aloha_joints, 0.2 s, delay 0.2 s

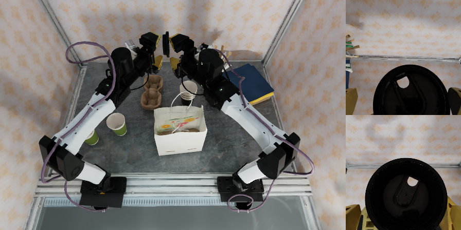R joints 38 84 87 -3 -1 90, 380 -5 452, 78 63 -2, -2 -1 -100, 85. L joints -28 84 84 -1 4 -90, 405 36 444, 81 -59 -2, 3 0 100, 85. Camera -176 -15 970, 49 1 -87, 0 -100 -1
[-0.486, 1.467, 1.468, -0.010, 0.074, -1.565, 0.92, 0.662, 1.473, 1.517, -0.055, -0.017, 1.571, 0.92]

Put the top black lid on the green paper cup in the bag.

[-0.493, 1.469, 1.467, 0.010, 0.083, -1.575, 0.93, 0.662, 1.473, 1.517, -0.055, -0.024, 1.571, 0.89]
